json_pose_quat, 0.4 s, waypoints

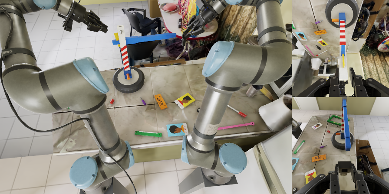R 647 -233 352, -6 68 -73, 100 9 0, 30. L 624 202 439, 6 -73 -68, 100 9 -1, 27. Camera -155 49 945, 56 -3 -83, -9 -100 -3
{"right": {"position": [0.647, -0.233, 0.352], "rotation": [0.270, -0.628, -0.686, -0.249], "gripper": 0.030}, "left": {"position": [0.624, 0.202, 0.439], "rotation": [0.293, 0.619, 0.676, -0.273], "gripper": 0.027}}

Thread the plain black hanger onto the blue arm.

{"right": {"position": [0.659, -0.210, 0.360], "rotation": [0.287, -0.622, -0.679, -0.264], "gripper": 0.000}, "left": {"gripper": 0.026}}
